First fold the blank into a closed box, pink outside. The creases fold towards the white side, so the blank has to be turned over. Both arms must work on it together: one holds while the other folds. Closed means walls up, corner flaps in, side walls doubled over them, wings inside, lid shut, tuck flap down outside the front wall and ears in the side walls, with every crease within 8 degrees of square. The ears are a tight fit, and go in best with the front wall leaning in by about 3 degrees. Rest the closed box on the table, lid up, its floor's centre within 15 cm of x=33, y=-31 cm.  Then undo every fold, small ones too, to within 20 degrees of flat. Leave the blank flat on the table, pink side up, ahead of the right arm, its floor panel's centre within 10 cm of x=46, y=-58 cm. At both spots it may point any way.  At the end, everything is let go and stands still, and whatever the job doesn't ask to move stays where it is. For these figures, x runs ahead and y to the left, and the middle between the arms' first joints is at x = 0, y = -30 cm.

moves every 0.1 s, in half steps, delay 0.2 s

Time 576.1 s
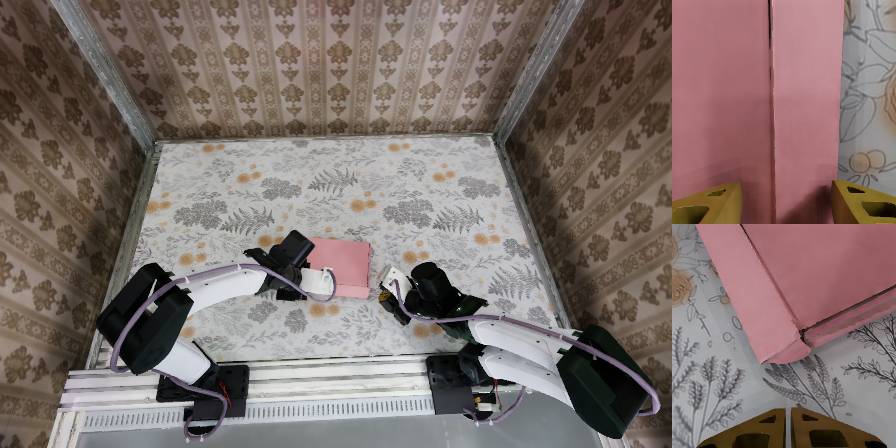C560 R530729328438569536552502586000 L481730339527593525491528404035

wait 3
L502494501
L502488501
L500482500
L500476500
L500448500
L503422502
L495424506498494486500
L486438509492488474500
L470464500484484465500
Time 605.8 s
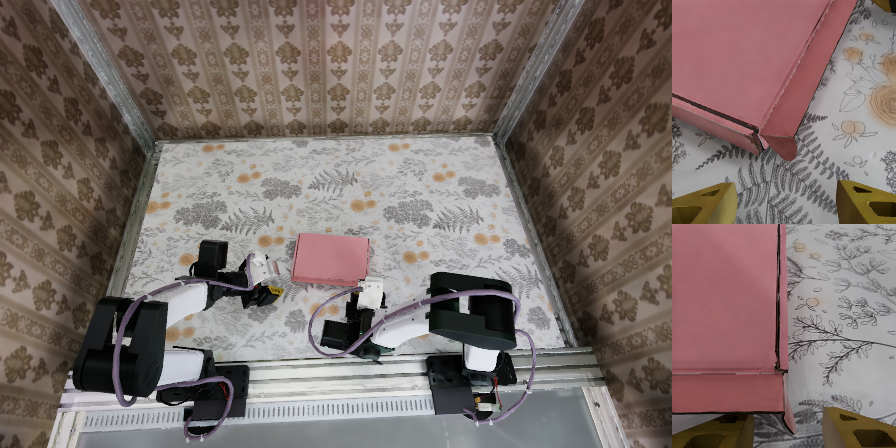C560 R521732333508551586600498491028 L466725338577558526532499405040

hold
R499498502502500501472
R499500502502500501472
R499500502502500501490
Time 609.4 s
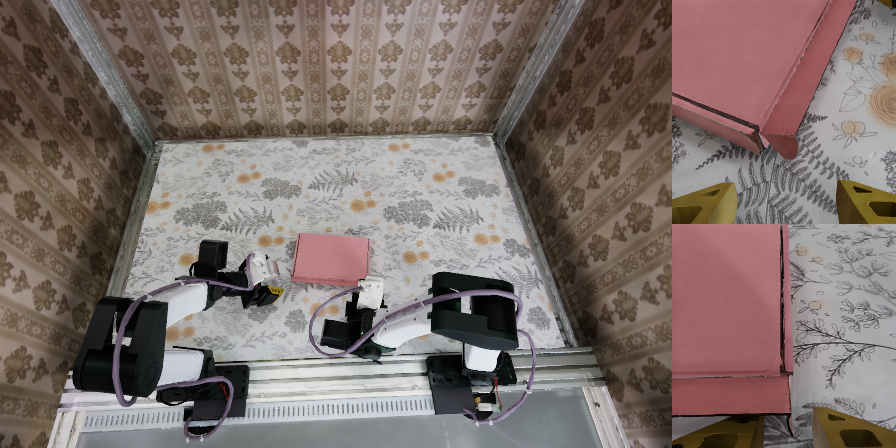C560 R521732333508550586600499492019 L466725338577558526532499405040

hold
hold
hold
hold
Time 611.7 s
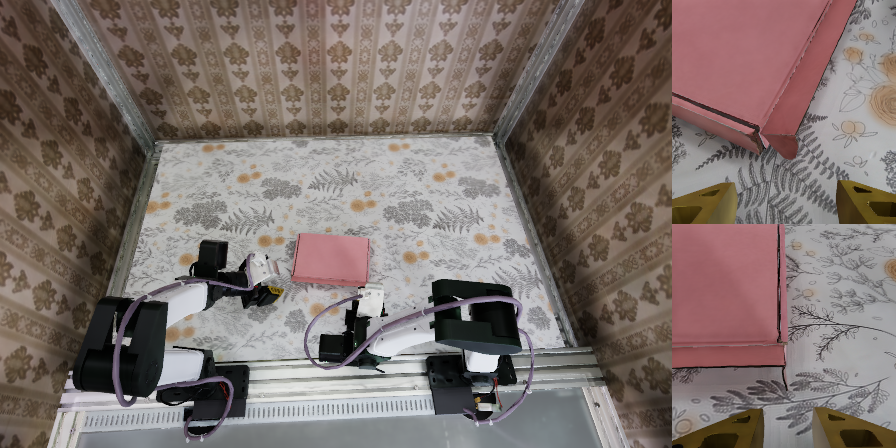C560 R520729327508550586600499491019 L466725338577558526532499405040

hold
hold
R504496498497486500500 L502484504496502515500
R509494494494472501500 L506468509490506530500
R516494492491458498500 L507452518487508543500
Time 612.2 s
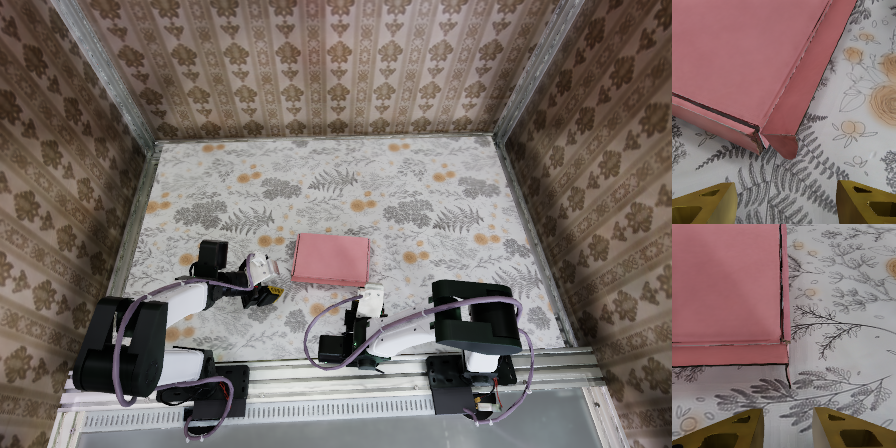C560 R520729327508550586600500491019 L466726337577559525532498405040

R507500490490450497500 L506446512487510550500
R497504490488446496500 L506476495477514550500
R492504491488444496500 L509504482468522549500
R490502493488444499495 L513524480463528545495
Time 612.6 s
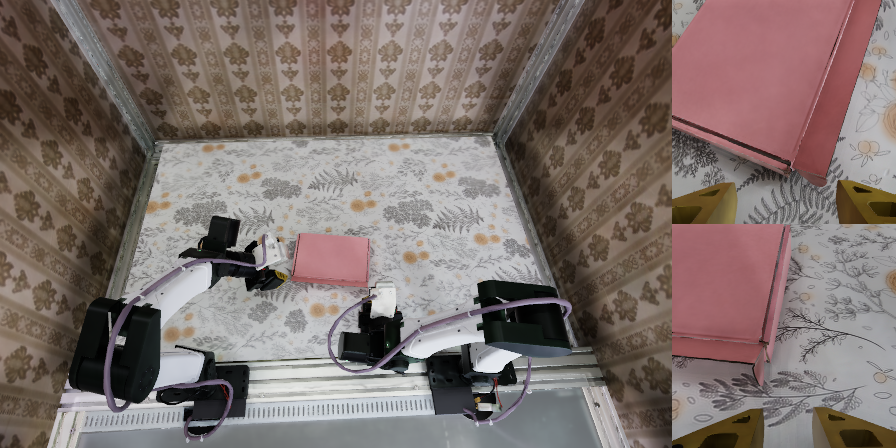C560 R526726325491554584599499511019 L470715344566572520527503404040

R490498493488444499495 L514530478462530544495
R486504499491442496495 L516520479466534542500
R481508506492442494500 L517512480468536539500
R478512509492440494500 L517510480468536539500
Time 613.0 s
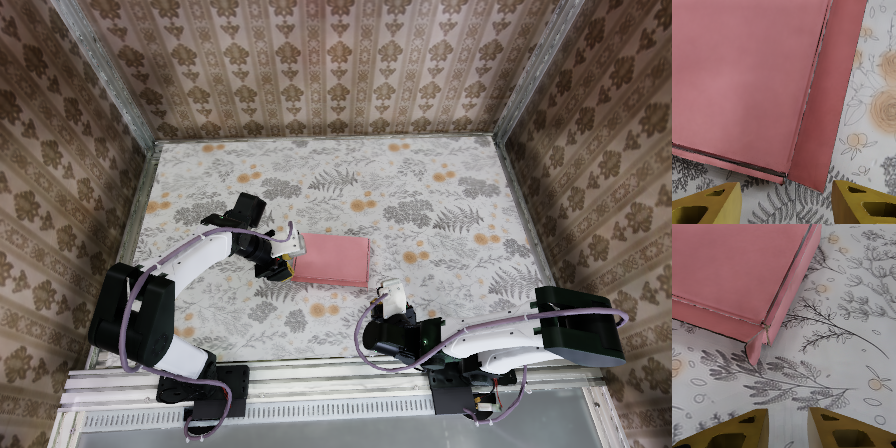C560 R529725325473559576594500533014 L475717345553585500513491401035

R476510509494438495500 L515510476465536539500
R470504507496434499500 L513508472464536541500
R466502505496432502500 L512508471463538539500
R466500502498432503495 L497516465469528531500
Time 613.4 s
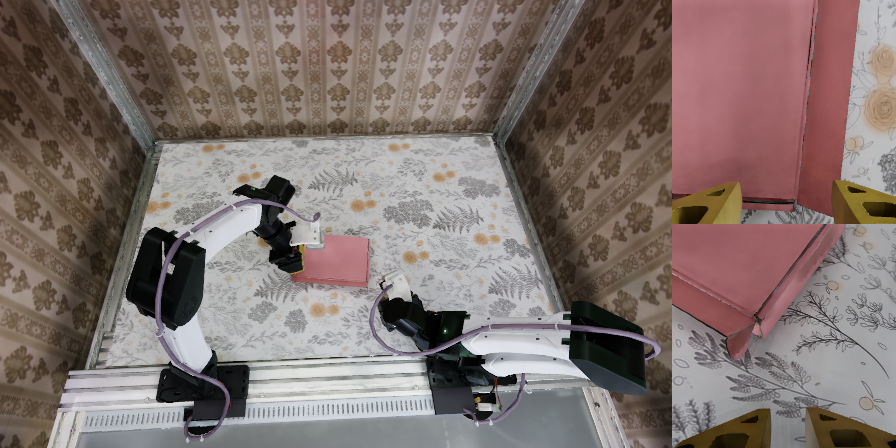C560 R532728328465565567588497548013 L481717348540590484501482402035

R463496499498436506495 L482524461476518525500
R462492497501442508500 L471526458481510518500
R461486495504454511500 L478520466486508515500
R461484498506458512500 L481526468486506512500
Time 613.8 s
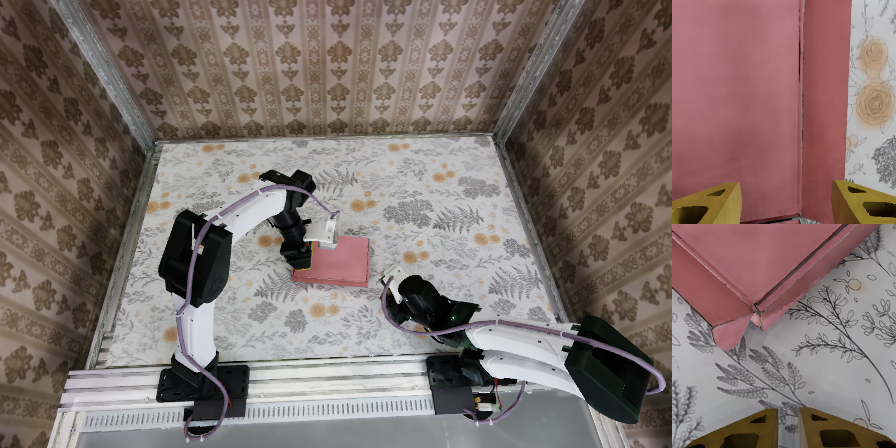C560 R534731330454572552574499567006 L484719348528592472492473404035

R465482503506462512500 L481532468486506512500
R469480511506464512500 L481536468487506510500
R466476515509464512500 L483538472489506512500
R464470515510466513500 L487534478491506508500
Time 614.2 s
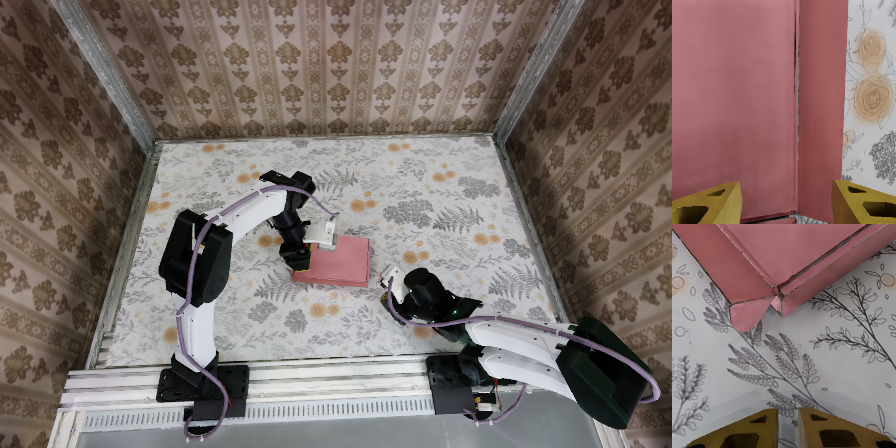C560 R534733329449575543565501576006 L483720347527592470492471405035

R466470512512472514500 L490528483492506507500
R467472510511478516500 L490524483492506507500
R471474508509482514500 L490520483492506507500
R472474511510486513500 L489520482492506507500
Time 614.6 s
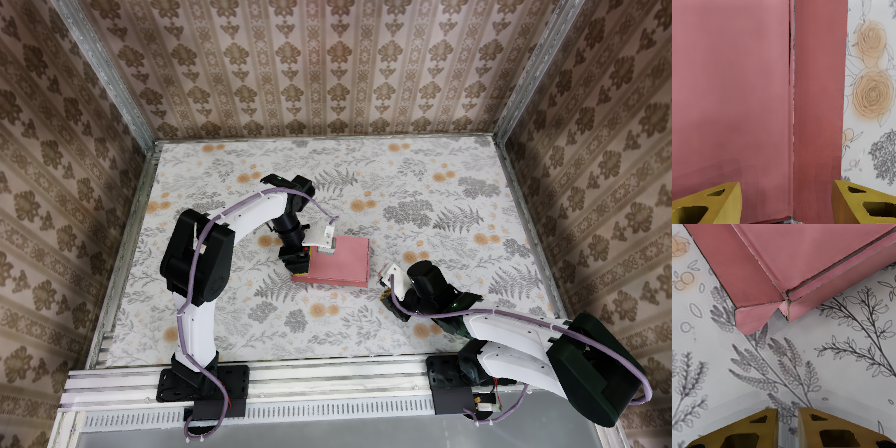C560 R533732330445574538559501581006 L482722346526591469492470405035

R473474512510488513500 L489518482492506507500
R475474513510490513493 L490516483494504508500
R479476514509494512493 L492510487495504506500
R485480514508496509500 L496504489
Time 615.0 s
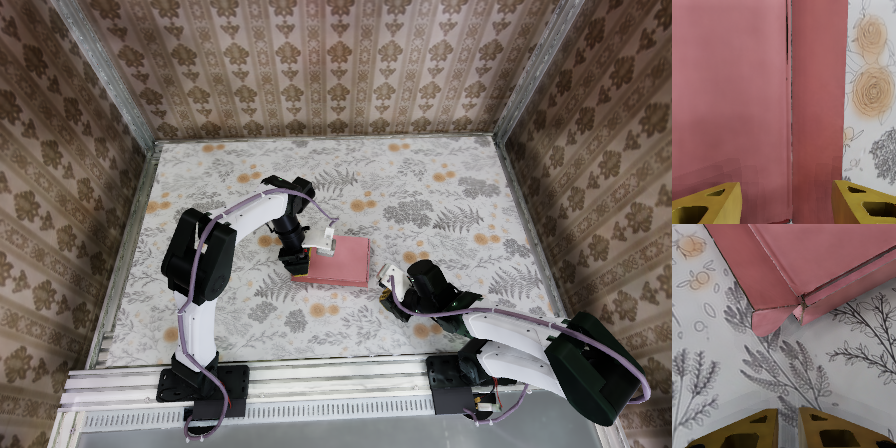C560 R532732330442573536555502584000 L482724345525591467491469405035

R490484510508498506500 L496500492
R495492506 L498500493
L498500493
L498498493
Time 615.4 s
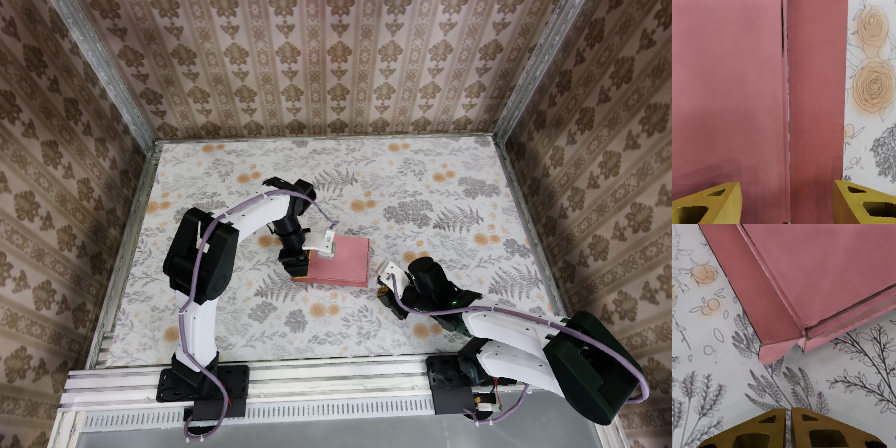C560 R529729331439570537553501585000 L481724345523592467490469406035

R503504500 L496498495
R504504498
R504504498
R504504498
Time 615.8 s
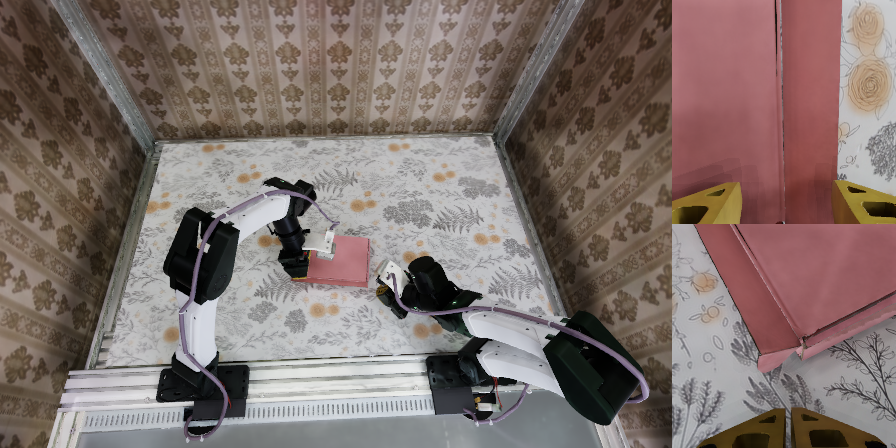C560 R529729332438569538553501585000 L481724344522591466490467406035

R504504498
R504504498
R504504498
R504504498
R504504498
R504504498
R504504498
R504504498
R504504498
R502504497
R502504497
R502504497
R502504497
R502504497
R501504496
R502504497
R501504498
hold
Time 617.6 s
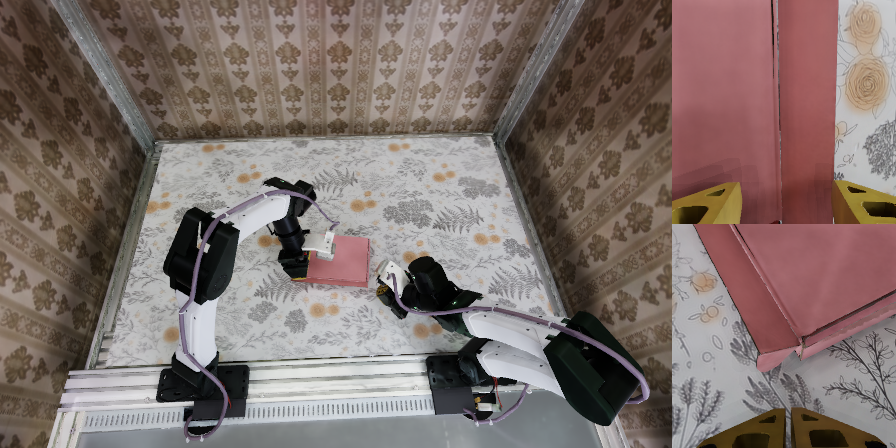C560 R529729332439569538553501585000 L481724344522591466490467406035

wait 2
L502506501
L502512501
L502512501
L502512501
L502510501501498498492
L503510502501498498492
L504508505
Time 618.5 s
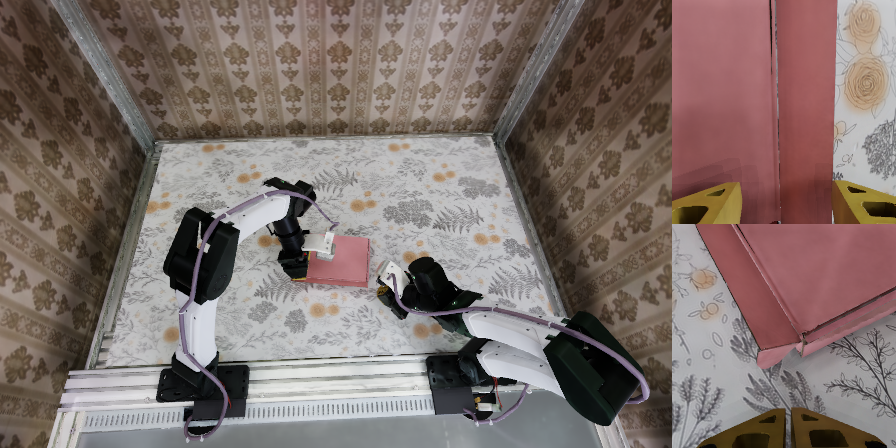C560 R529729331439569538553501585000 L481725343522591465490466406032

L505504506
L504502505
hold
L502502501
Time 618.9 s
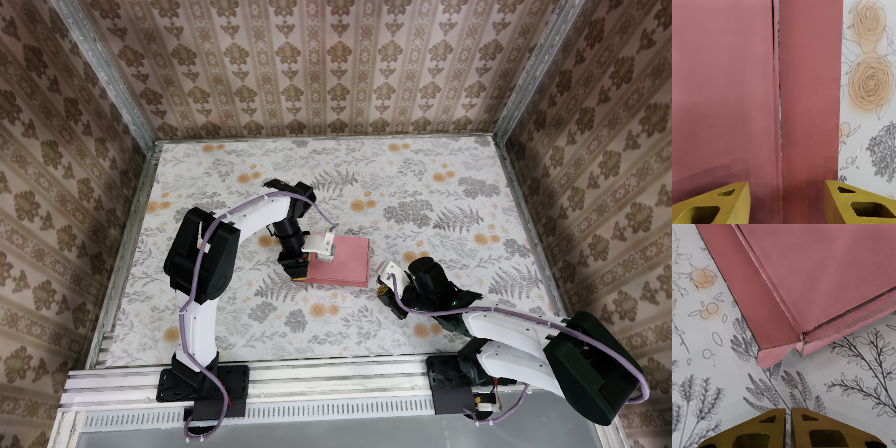C560 R529729331439569538553501585000 L481726344523591466490467406028

L501504498502500501500
L500506497503500500500
L500508497
L500504500508500499500
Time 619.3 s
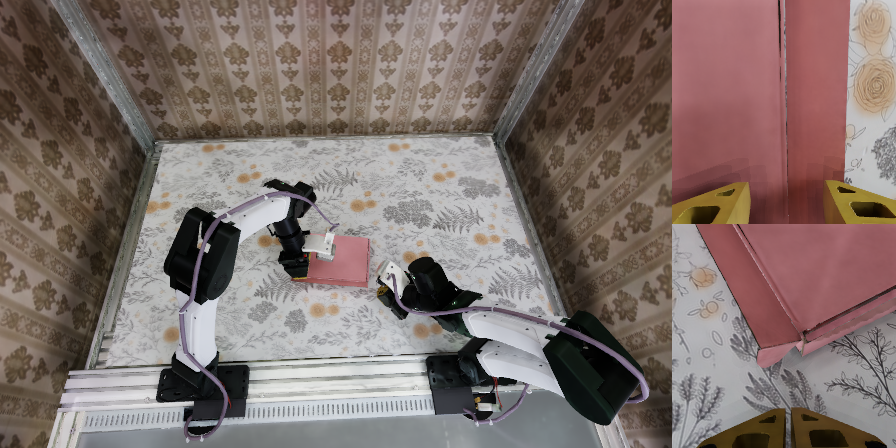C560 R529729331439570538553501585000 L481727344523591466490468406028

L503498502513500500500
L503498502516500499500
L503498502516500499500
L502500501517500500500
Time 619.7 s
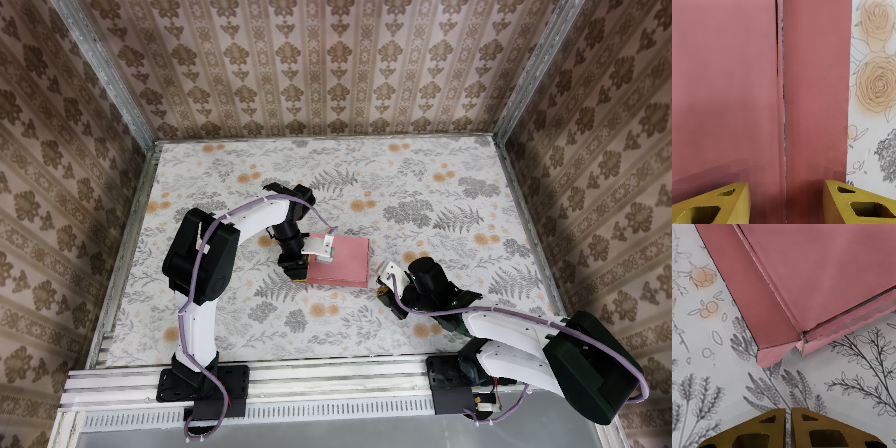C560 R529729331439570538553501585000 L481727343524592468490470405028

L502500501519500502500
L502500501519500502500
L502500501519500502500
L502500501519500502500
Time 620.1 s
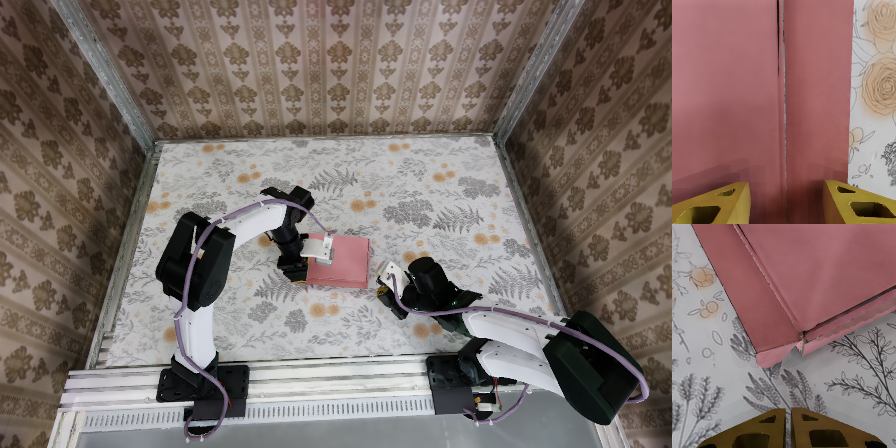C560 R529729331439570538553501585000 L481728343525593473490475404028

L502500501519502502500
L502500501519502502500
L502500501519500502500
L502500501519500502500
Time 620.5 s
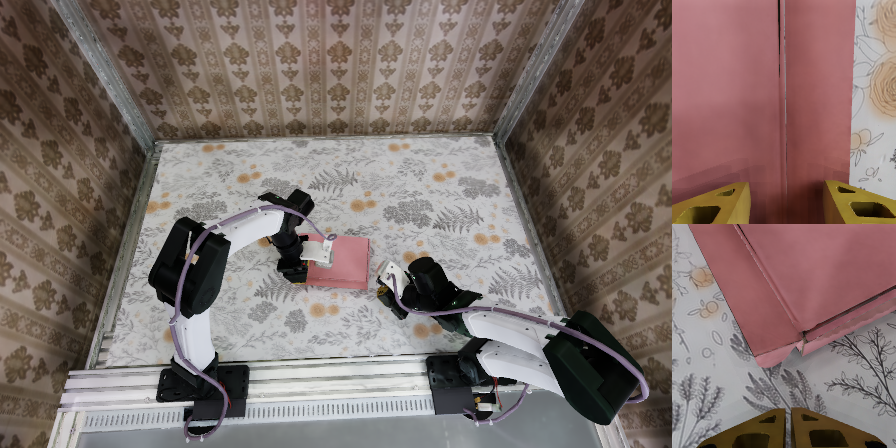C560 R529729331439570538553501585000 L481728343525595480490482402028

L500500503519500502500
L502500501519500502500
L502500501519500502500
L502500501520500500500
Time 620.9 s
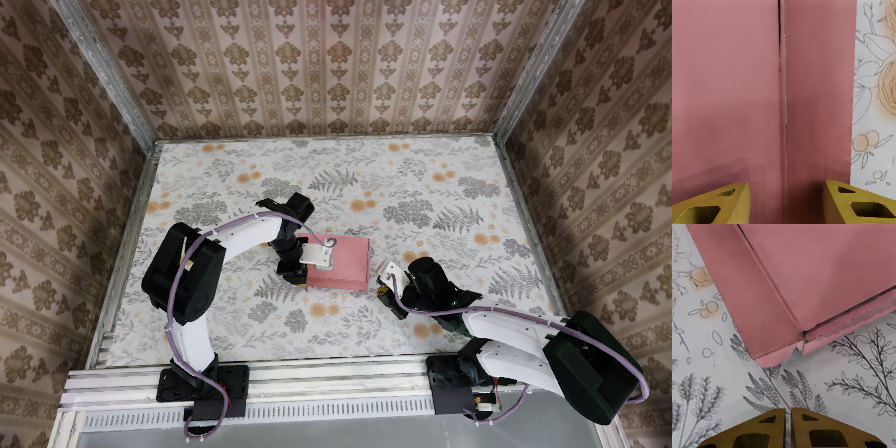C560 R529729331439570538553501585000 L481728343526596487490489401028

L502500501518500499500
L502500501514500501500
L502500501509500502500
L502500501506500502500
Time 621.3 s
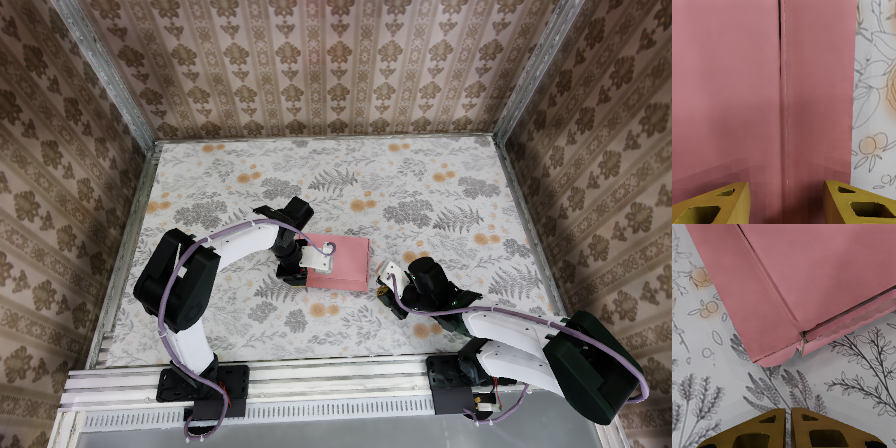C560 R529729331439570538553501585000 L481729343526596493490496401028

L502500501506500502500
L500500500506500502500
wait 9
L500500500508500503500
L500500500510500503500
L500500500513500502500
L500500500514500501500
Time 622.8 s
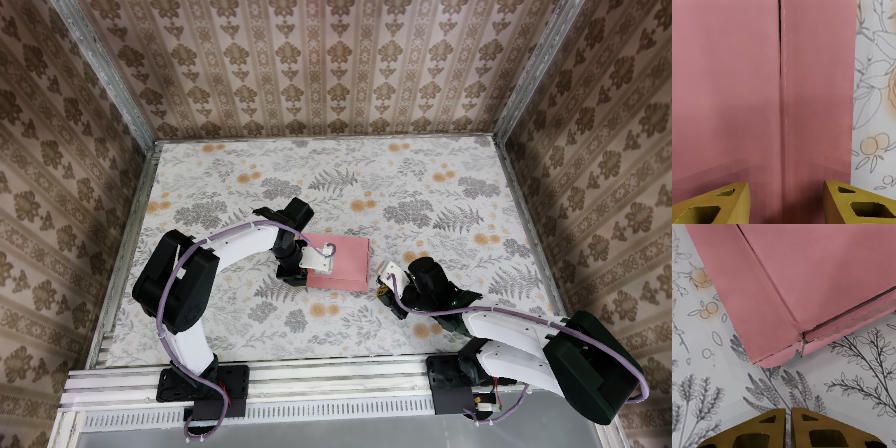C560 R529729331439569538553501585000 L481729343526596494490497401028

L500500500514500501500
L502500501514500501500
L500500503514500501500
L502500501514500501500
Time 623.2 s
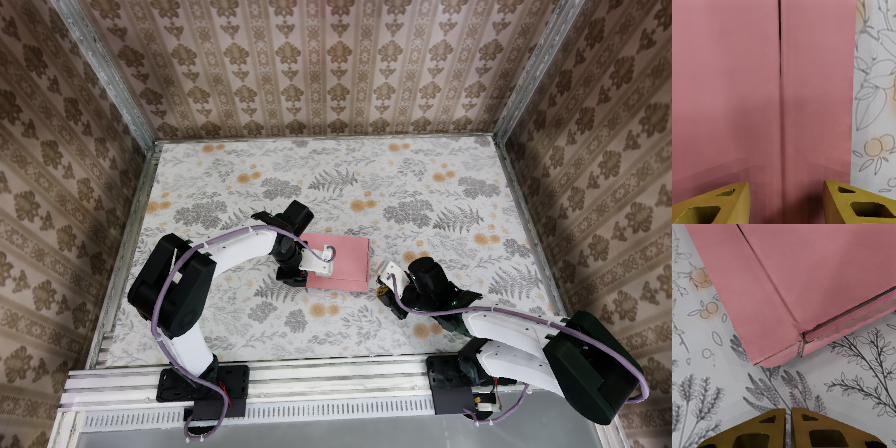C560 R529729331439569538553501585000 L481729343526596499490502401028

L500500500512500501500
L500500500509500502500
L500500500506500502500
L500500500506500502500
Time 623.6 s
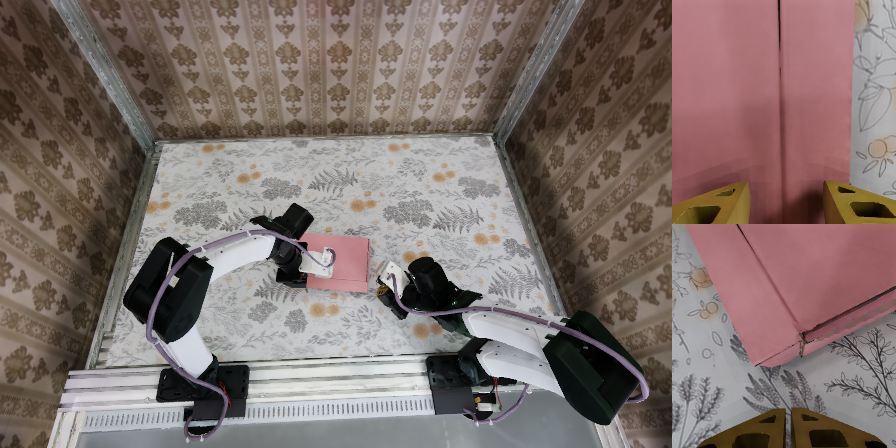C560 R529729331439569538553501585000 L481729343527596502489505401028

L500500500506500502500
L500500500506500502500
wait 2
L500500500509500502500
L500500500510500500500
L500502500512500501500
L500502500512500501500
L500502500513500502500
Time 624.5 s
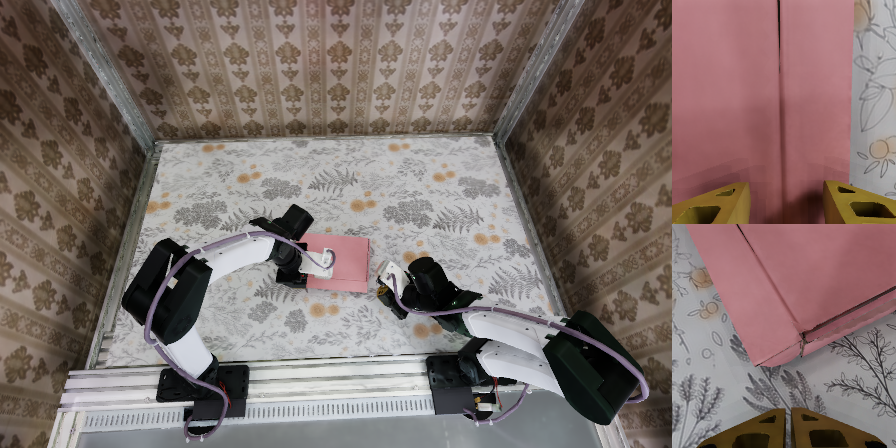C560 R529729331439569538553501585000 L481729343527596505489508401028

L500502500514498501500
L500502500514498501500
L500502500513498500500
L500502500509498502500
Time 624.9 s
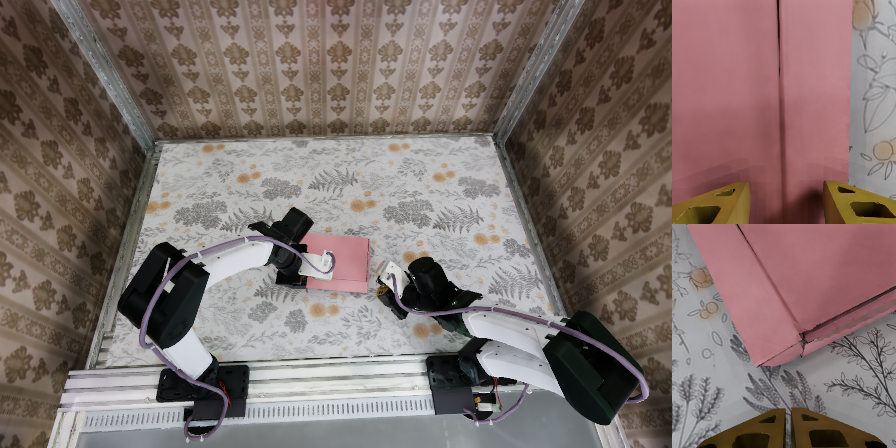C560 R529729331439569538553501585000 L481729343527596509489513401028

L500500500506498502500
hold
hold
hold
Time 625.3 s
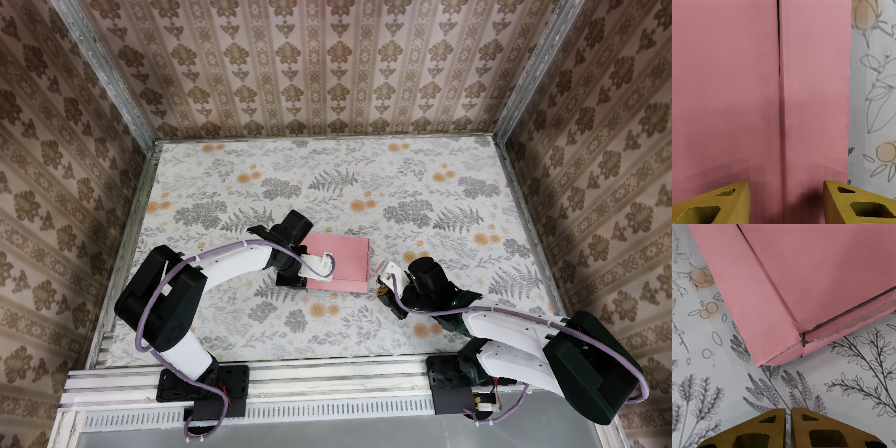C560 R529729331439569538553501585000 L481729343527596511489515402028

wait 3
L500502500507498500500
L500502500510498500500
L499502502513498500500
L499502502514500501500
L499502502514500501500
L499502502513498502500
